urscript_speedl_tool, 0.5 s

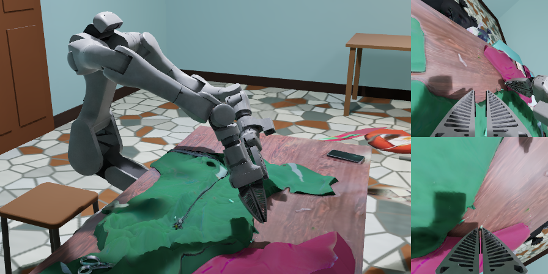R 172 744 1314, 37 85 -38, 90 -24 36, 4. L 205 708 1563, 23 55 -80, -39 -70 -60, 23. Camera 808, 0 34 94, 100 0 0

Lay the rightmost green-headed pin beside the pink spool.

speedl(in_tool([0.080, 0.089, -0.039, -0.67, 0.22, -0.13]), a=5) # right
rq_move(255) # right
speedl(in_tool([0.000, 0.000, 0.000, 0.00, 0.00, 0.00]), a=5) # left
rq_move(208) # left
